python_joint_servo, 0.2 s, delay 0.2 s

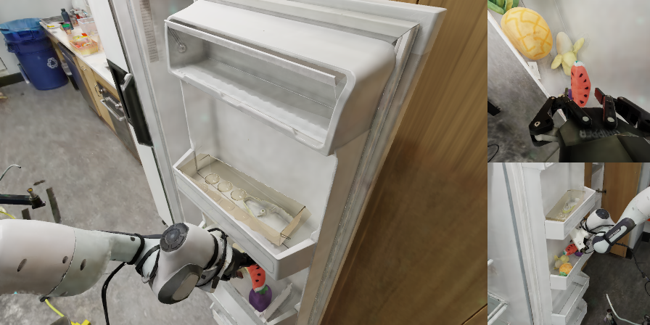R joints 3 24 -10 -119 -7 175 116, 711 -80 105, 51 -12 -85, 78 -36 51, 66. Camera 438 -421 915, 47 60 -65, 77 -64 -3
arm.servo_j([0.058, 0.422, -0.180, -2.079, -0.131, 3.052, 2.021])
arm.gripper.move(0.066)

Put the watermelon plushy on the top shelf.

arm.servo_j([0.014, 0.506, -0.143, -2.002, -0.136, 3.065, 1.982])
